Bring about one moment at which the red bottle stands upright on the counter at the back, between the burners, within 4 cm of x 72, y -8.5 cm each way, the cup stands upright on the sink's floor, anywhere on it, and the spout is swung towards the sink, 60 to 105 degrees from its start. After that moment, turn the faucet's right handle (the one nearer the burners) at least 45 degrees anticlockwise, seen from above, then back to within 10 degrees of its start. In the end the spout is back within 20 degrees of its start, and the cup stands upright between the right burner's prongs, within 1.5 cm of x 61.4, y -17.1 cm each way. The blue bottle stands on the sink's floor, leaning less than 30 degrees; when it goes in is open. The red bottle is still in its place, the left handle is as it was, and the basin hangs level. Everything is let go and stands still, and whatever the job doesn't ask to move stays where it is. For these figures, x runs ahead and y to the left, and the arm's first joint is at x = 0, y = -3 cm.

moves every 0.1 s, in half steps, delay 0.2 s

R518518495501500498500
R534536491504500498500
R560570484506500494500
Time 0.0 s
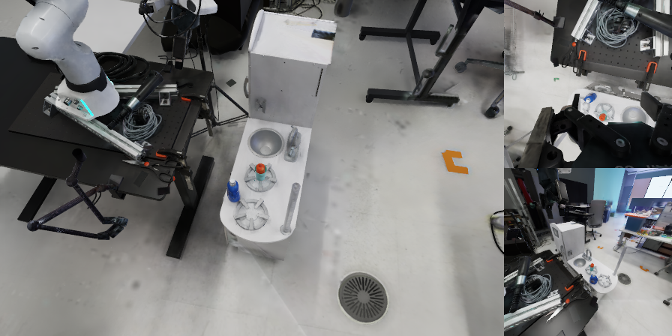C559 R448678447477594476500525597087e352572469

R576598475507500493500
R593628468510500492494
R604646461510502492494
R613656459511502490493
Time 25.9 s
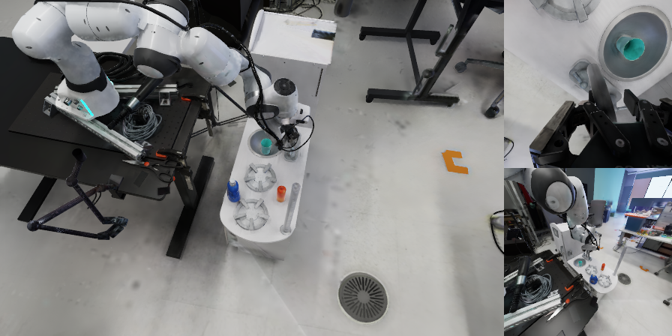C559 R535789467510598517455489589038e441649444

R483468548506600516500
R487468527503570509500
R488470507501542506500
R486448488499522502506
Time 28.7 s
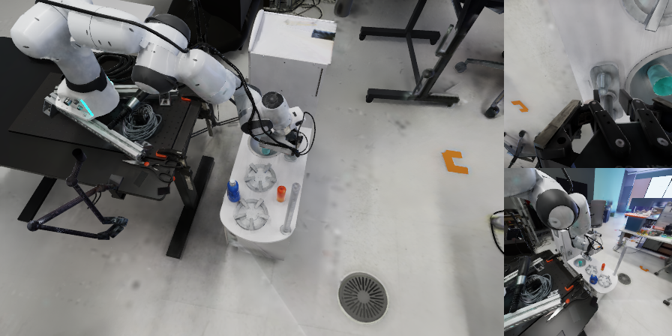C559 R540797457526596514411518541034e439660437

R499474497
R498474499
R498474499
R498474499
R496476499
R491484499
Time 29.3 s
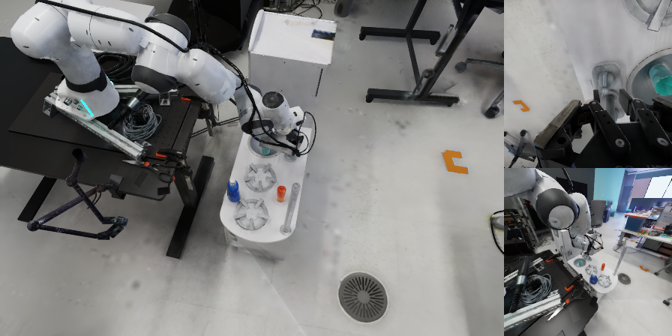C559 R541796457526595514411519541034e439659437

R489492498
R489498498
R492502497
R497502498
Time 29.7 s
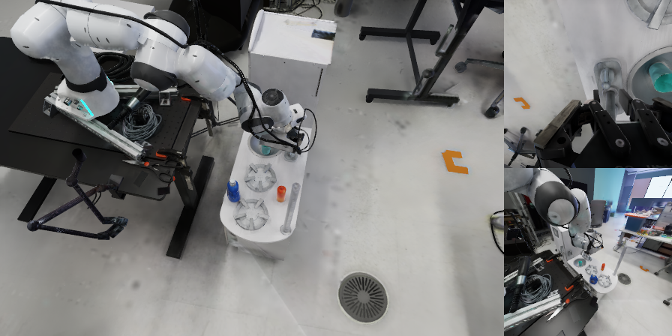C559 R541793457527595514410519540034e439657437

hold
R504500501
R504500501
R504500501
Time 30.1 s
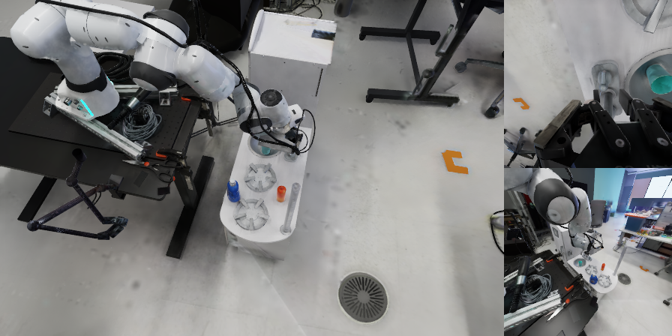C559 R540793456526595514410519540034e439656436

R503500502
R503500502
R503502502
R503502502
R503502502
R503502502
R503502502
R503502502
R503502502
R503502502
R509520504498496499500
R516538505497492498500
R522558507498494499500
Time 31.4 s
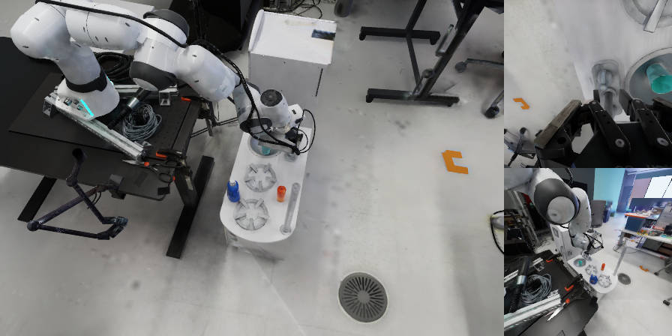C559 R540793457526595514410519540034e439657436

R523574508
R518564505
R516548501
R512530496500500500490
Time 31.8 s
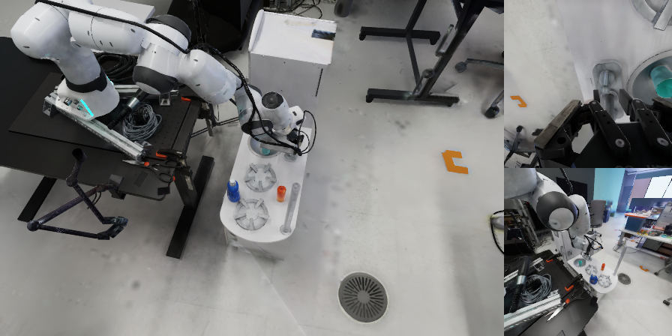C559 R542800458527595514409520537034e439663438

R509516494499500502490
R506510494499500502486
R502508497499500502494
R499508497499500504489
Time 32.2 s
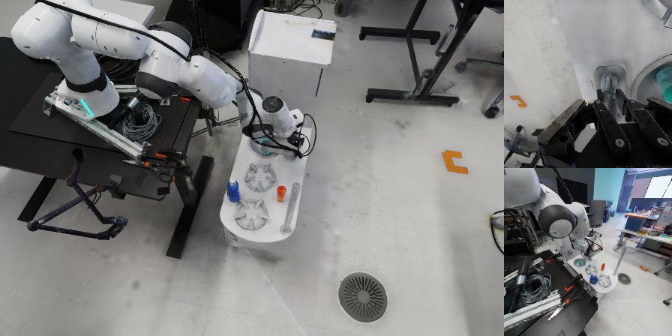C559 R543802458528595514409521537022e439668439

R502506497499500502494
R502506497499500502482e502504511
R502506497500500500482
R502506497500502500482
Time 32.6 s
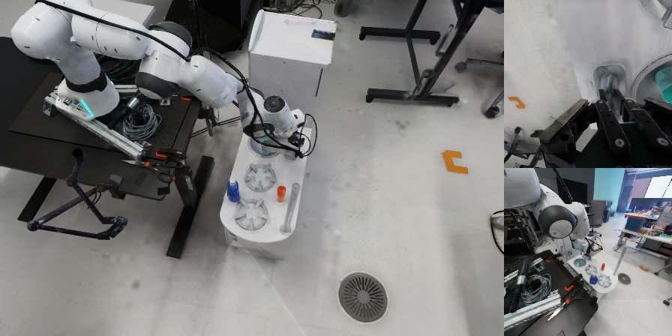C559 R543802458526595515409520536018e439668440

R502506497
R502506497
R502506497
R502506497
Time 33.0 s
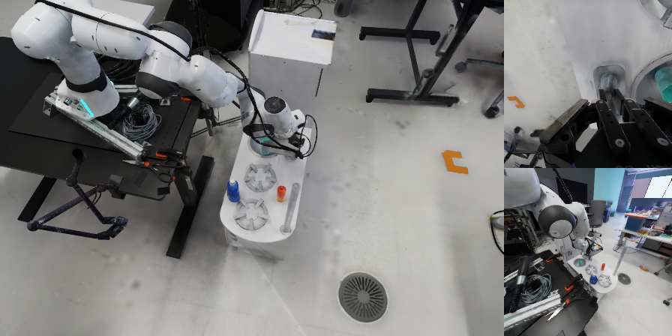C559 R543802458526595515409519537018e439668440

R502506497
R502506497
R502506497
R502506497491478496490
R502506497484456492490
R502506497479438489490
R502506497477428487490
R502508497478424486490
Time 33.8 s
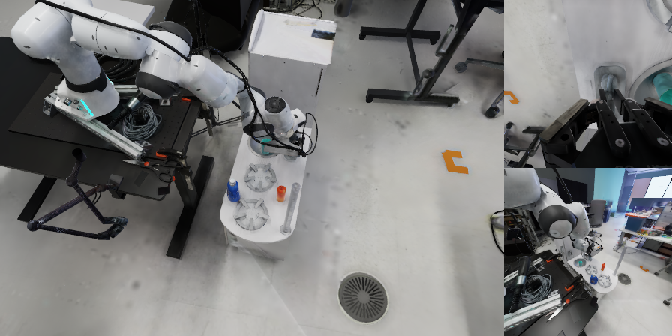C559 R543802458526596515405522521018e439668439

R502508497478424486490
R502508497479424484490
R502508497479424484490
R502508497479424484490
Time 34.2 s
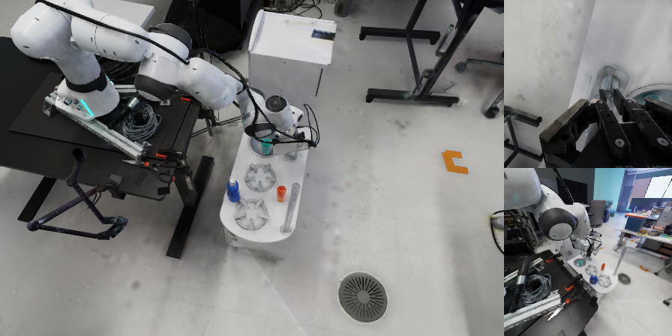C559 R543802458525596514406527481017e438669438

R502508497479424484490e494516494
R502508497484446487490e497512498
R504508498489468491490
R504508498494484494490
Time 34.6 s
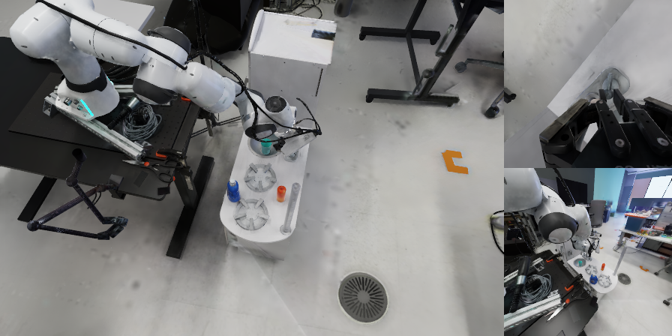C559 R543802458526596514421529446017e438670436

R504508498496492495490
R504508498498496496490
R504508498
R504508498
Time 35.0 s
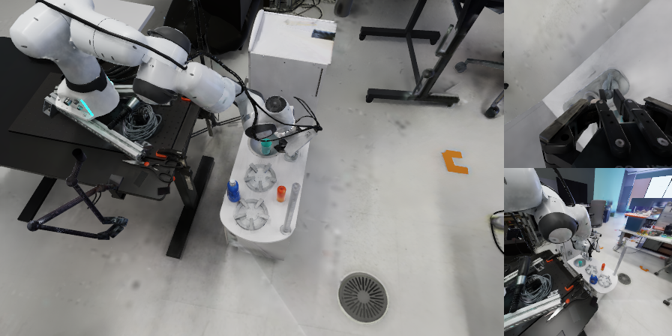C559 R543802458526596514425529441017e438670436

R504508498
R504508498506520499490
R504508498511540502490
R504508498516560505490
R504508498517570507490
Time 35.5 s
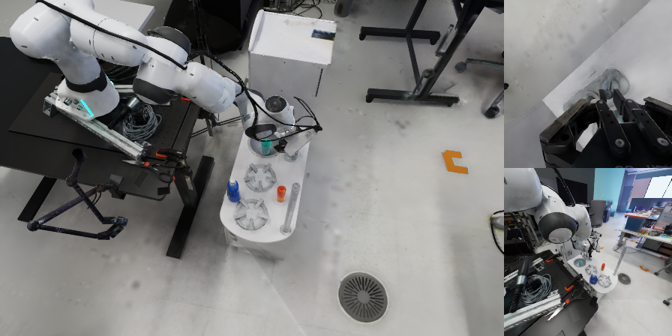C559 R543802458525596515422529445017e438670436

R504508498517572507490
R504508498517574507490
R504508498517576507490
R504508498516576505490e512492532
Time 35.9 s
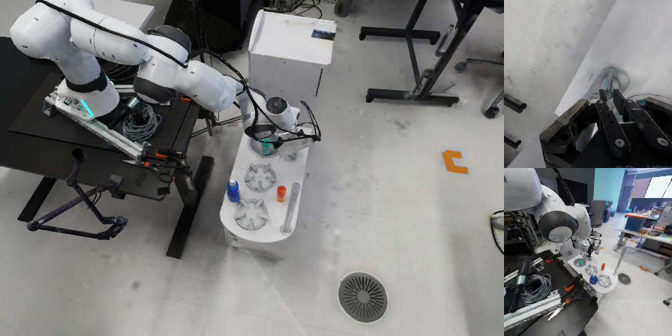C559 R543802458524596516407528477017e438669438

R504508498516576505490e511490534
R504508498516576505490
R504508498509556501490
R502508497505536496490
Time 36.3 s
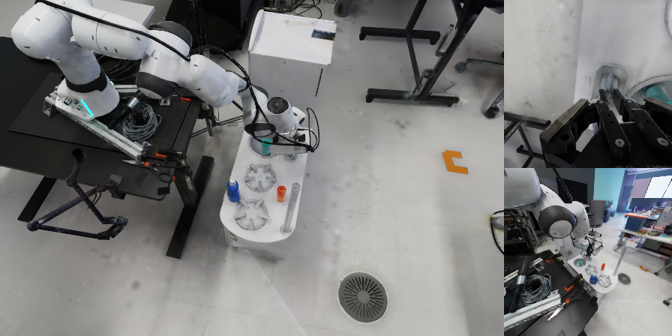C559 R543802458523596516403521513017e439668440

R502508497502520494490
R502508497500514493490
R502508497500512493490
R502508497500510493490
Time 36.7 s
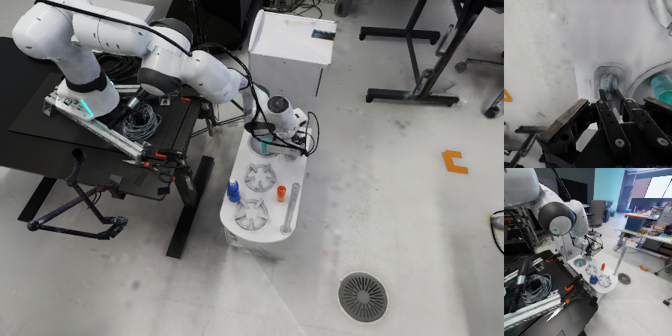C559 R543802458523596516405519525017e440667442

R502508497498508492490
R502508497498508492490
R502508497498508492518
R502508497498508492518
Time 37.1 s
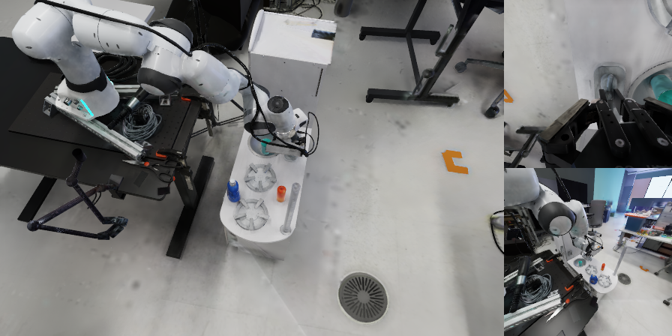C559 R543802458523596516405519525017e440667442

R493486496498508492518
R479464491499508494510
R465422487502518501500
R454382479505528508500
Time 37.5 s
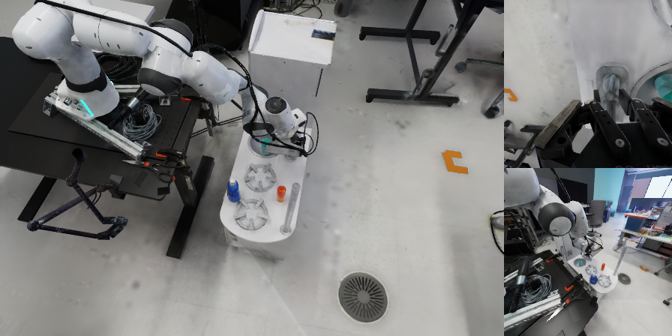C559 R544803458528595515406523527035e440665442

R443356474511556519500
R432344470517580528500
R422348477521596533500
R413360486522604536500
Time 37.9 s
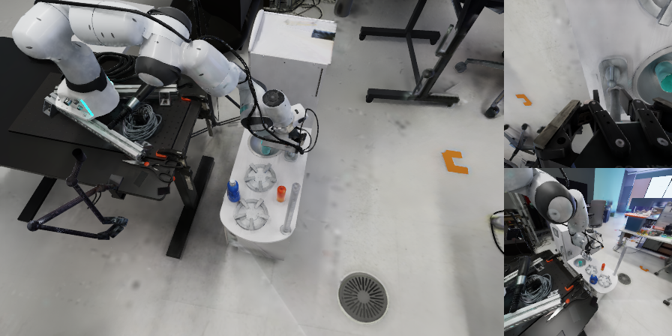C559 R544788457529595515415518549035e441652442

R419386518521606538513
R426408544523608539513
R439434579523608539526
R452454600521608538517
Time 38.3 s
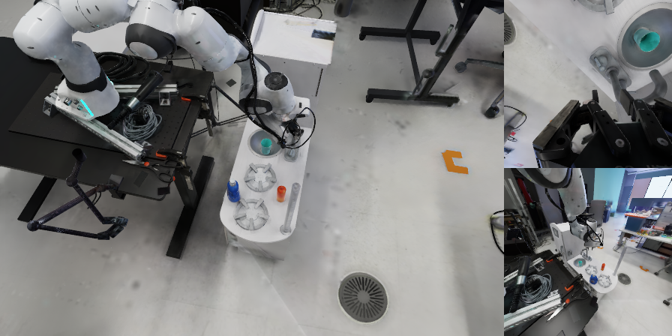C559 R539772458522596515450498587047e440635447

R460484594519598534526
R466506581515588529517
R473548542509560523508
R482582510505536515500
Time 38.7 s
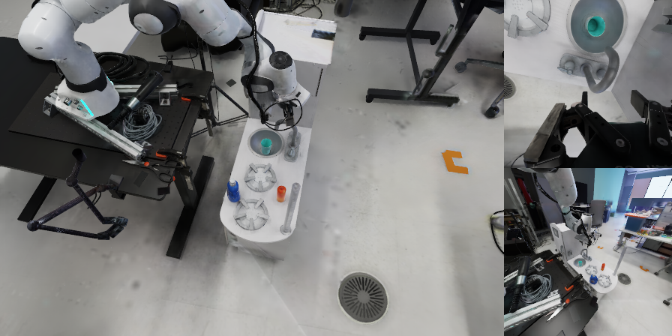C559 R536768476515597518499482598074e440630457

R485600478499510509500
R489608462497496505500
R492574442492462497482
R495540427488430490482
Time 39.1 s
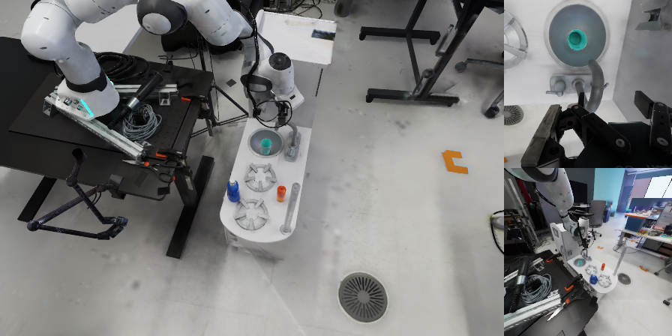C559 R533780479511598518511481598074e442635461

R505512415487406484468
R514494413488396482478
R525490421489390483476
R534494429489388483486
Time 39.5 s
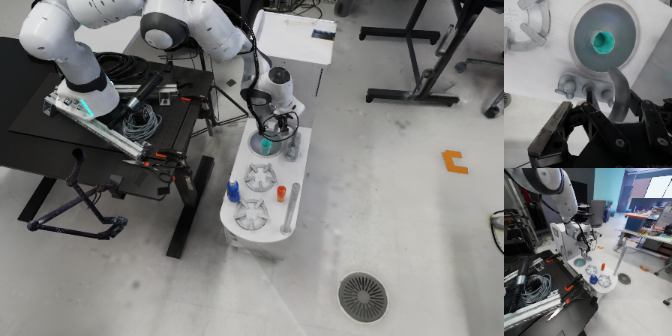C559 R533786469511598515471489595043e443642455

R540498443490394486490
R545500453490400486500
R532502469494432491500
R519504482496460495500
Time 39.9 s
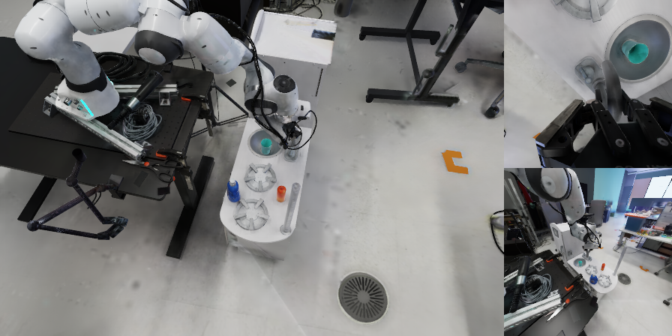C559 R538785460511598515425498566029e442645447

R505482489498480499508
R494460494499490502508
R490420493501494503518
R485384490499494504512
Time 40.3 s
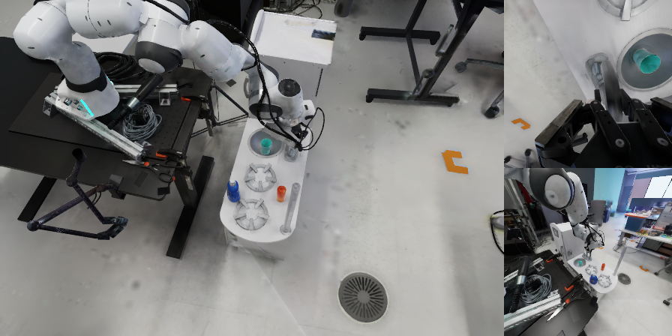C559 R541784459513598516416502555037e441647444

R447384511493500510519
R407396532486506517510
R365440560479516525517
R339478574471522529508
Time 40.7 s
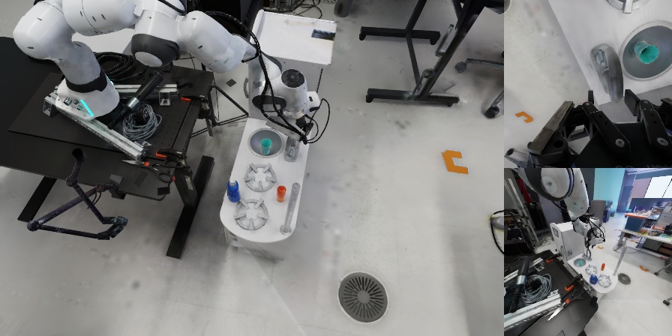C559 R543772461513598516417502555058e441639447

R347530565472522525511
R367568549475520520500
R407604518482514510500
R441630492488510504500
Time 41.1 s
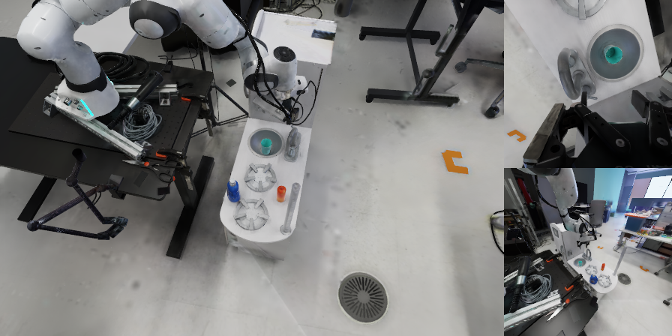C559 R525774476501600505422498562070e441631456

R469648478493506500500
R489658473496504499500
R503646478
R513632484
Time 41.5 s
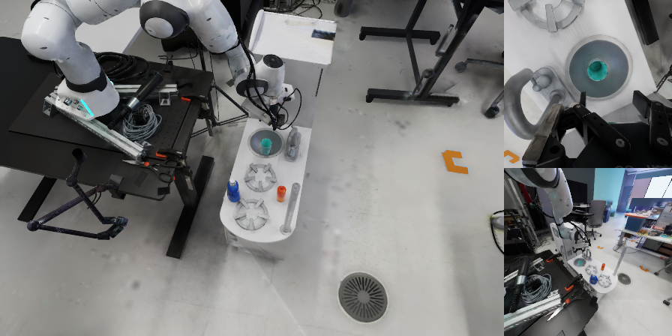C559 R516794477498600502424497565070e443641462

R518594488495500497500
R519564489495500497500
R516528487495500497500
R510504485495500497500
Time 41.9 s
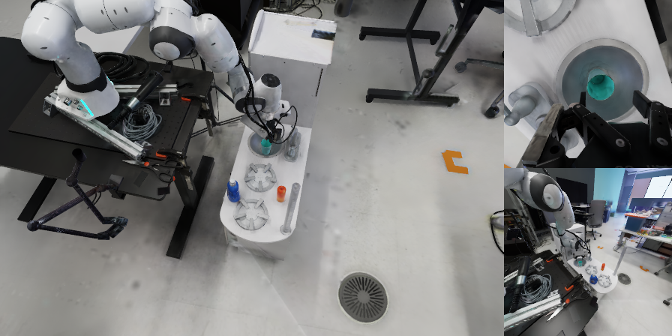C559 R515811477498600502425497566070e444656462

R503488485
R497482483
R495484485
R494484484
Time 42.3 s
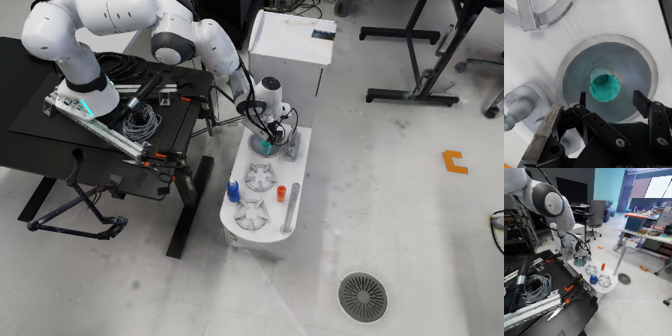C559 R517813477499600502425498566070e444659463

R491484485
R491484485
R491484485
R491484485
R490486486
R489488491
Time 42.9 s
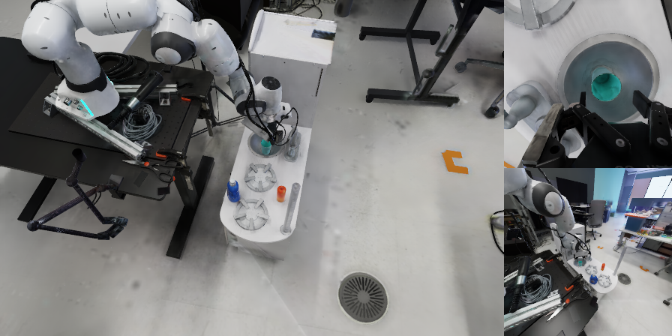C559 R517812476499600501424499565070e444659463

R491492496
R493496500
hold
hold
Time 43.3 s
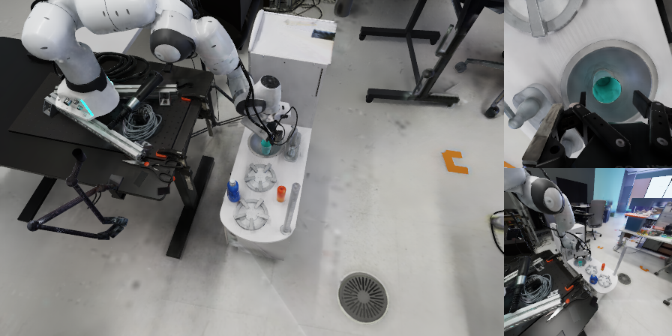C559 R516810475499600500424499566070e444657463

hold
R503502499
R504502501
R504502501
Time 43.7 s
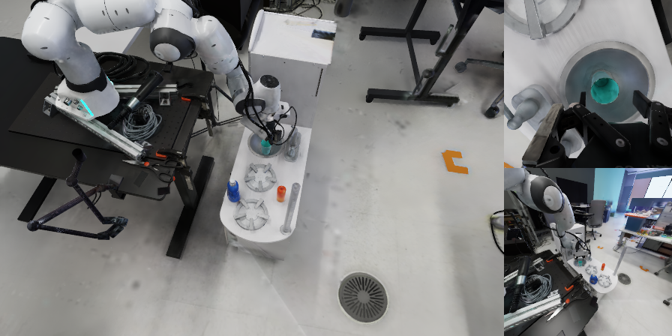C559 R516810475499600500425499566070e444657463

R503502499
R503502499
R503502499
R503502499
R503502499
R503502499
R503502499
R503502499
R503502499
R506520502
R508538503
R508560503
R505578503
R505568503
R507554504
R508532505500498500491
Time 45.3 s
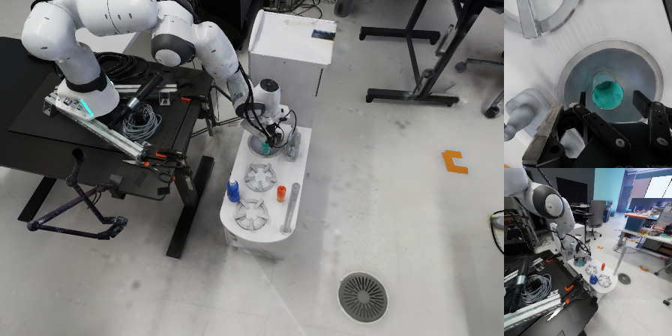C559 R516818475499600500425500566070e443663463

R508516505500496500491
R506508506500496500460
R500504507499496502460
R498504506501496503460
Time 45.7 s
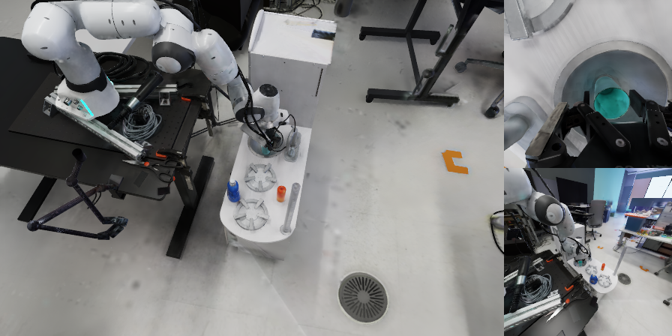C559 R516821475500600500425500567058e443667463

R498506506501496503460
R497506505501496503460
R497506505501496503460
R497506505
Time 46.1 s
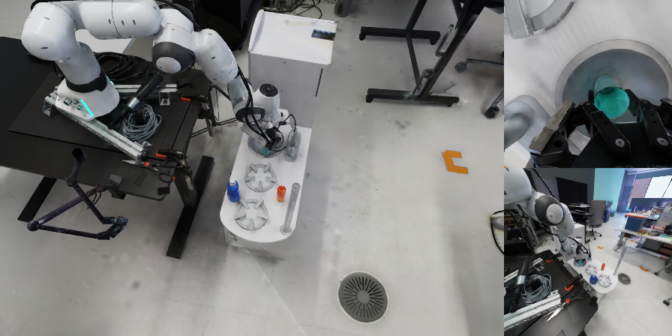C559 R516821475500600500425500567048e443667463

R497506505
R497506505
R497506505
R497506505
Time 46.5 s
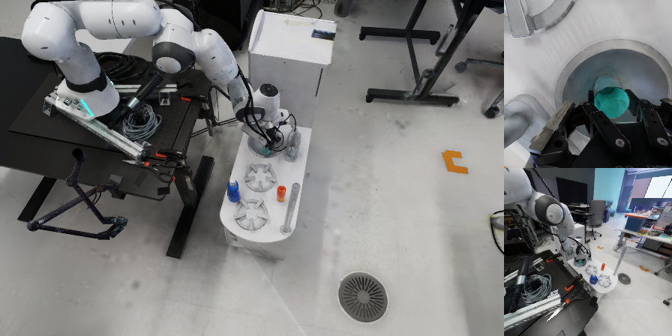C559 R516821475500600500424500565048e443668463

R497506505
R497504505
R497504505
R497504505
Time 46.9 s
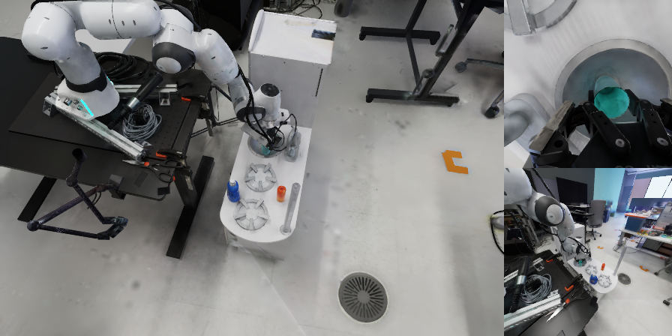C559 R517821475499600500424500565048e443668463

R492482505500504500490
R490458505500508500490
R490412505500516500490
R489368502500522500490
R481338471500530500490
R467326440500536500490
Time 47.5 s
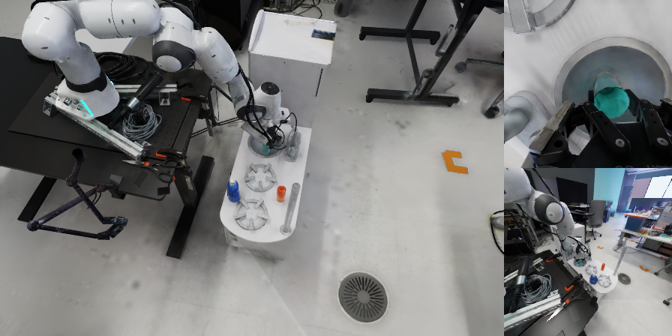C559 R517816476499600500426500567048e443662463

R445358390502538501490
R427396349502538501490
R416430325502538501490
R415450320501538498490
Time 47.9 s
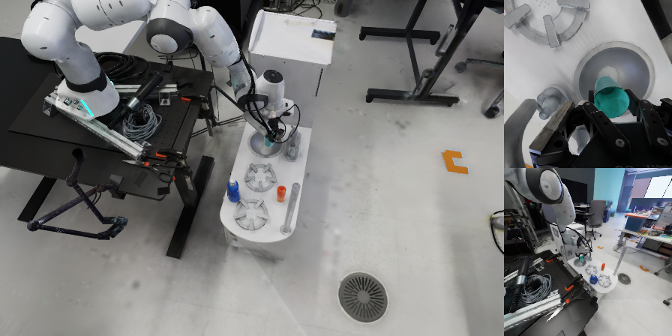C559 R517798466499600500435500576048e443646458

R423456325501536498490
R432454334502534497490
R444450337502532497490
R454448336502530497490
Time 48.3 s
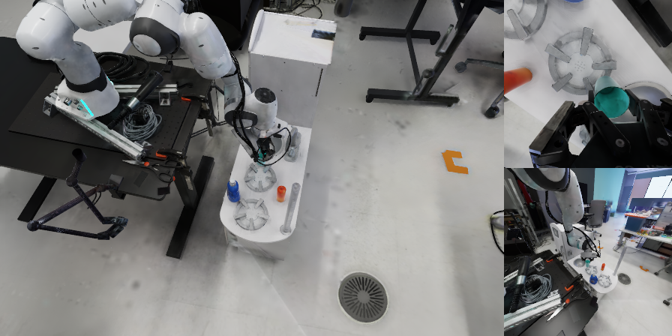C559 R508795438498600499449499586048e440639445

R461450333502530497490
R465452334501530498490
R470462334501530498490
R477472334500532500490
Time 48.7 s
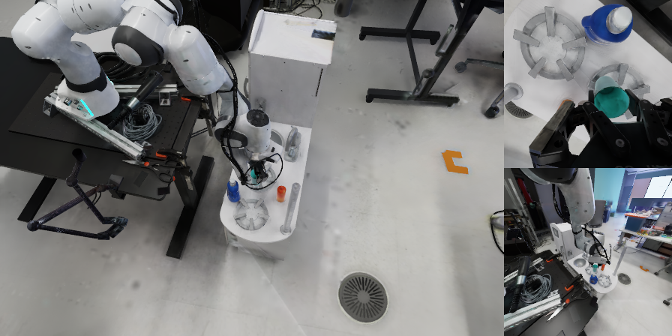C559 R503792412499600500462500592048e436637432

R489510371502524501490
R500550405503516499490e486570455
R506560447501510498490
R509558475502506497490
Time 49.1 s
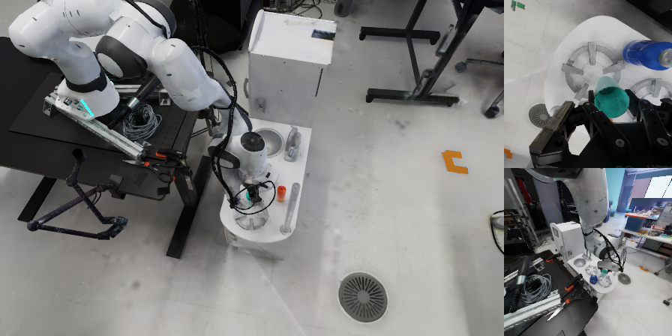C559 R500791390498600500473500596048e432639424

R507532493
R507504497
R503484495
R499474497
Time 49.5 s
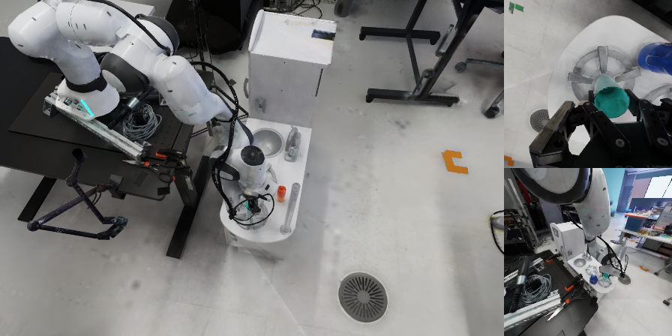C559 R500799389498600500474499597048e432647421

R498474496
R496474495
R496476495
R494476494
R493478496
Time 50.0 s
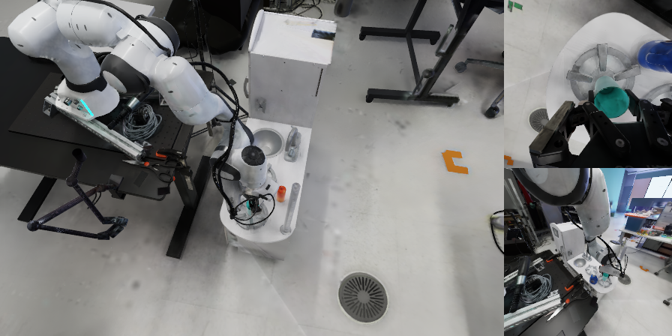C559 R501799389499600500474499597048e432647421

R491484499
R490490501
R492496505
R497500505
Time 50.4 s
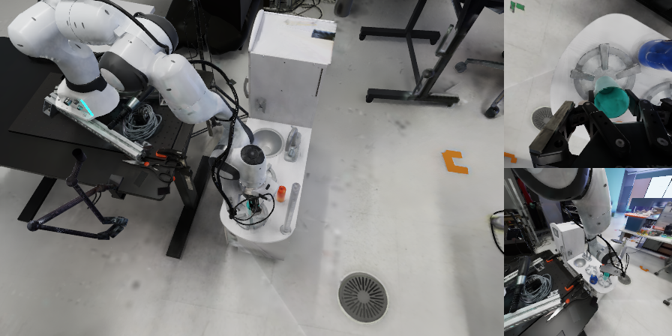C559 R501796388500600500475500597048e432645421

R501502503
R503502502
R503502499
R504502498
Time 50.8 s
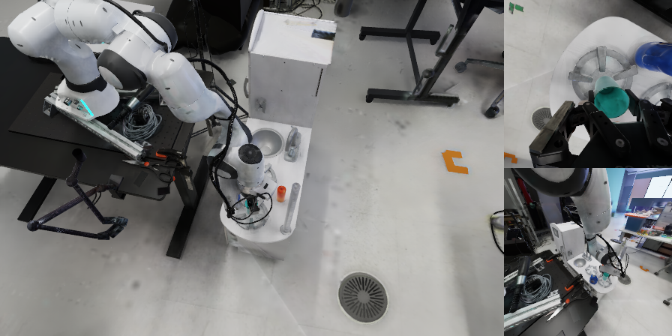C559 R500796389500600501476499597048e431643421

R504502498
R504502498
R504502498
R504502498
R504502498
R504502498
R504502498
R504502498
R504502498
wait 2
R500504500
R499504502
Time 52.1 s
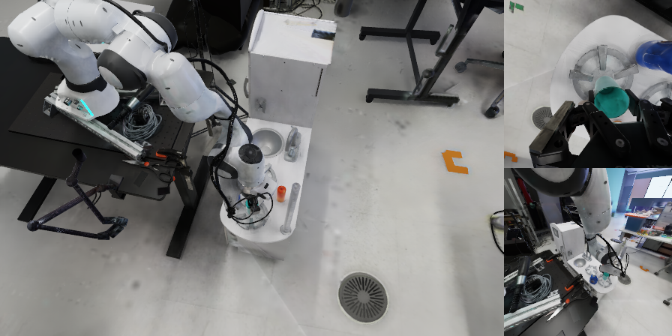C559 R500796388500600501475500597048e431644421

R499504502
R500514500
R500524500
R500532500
R501536498
R502534497
R505530496
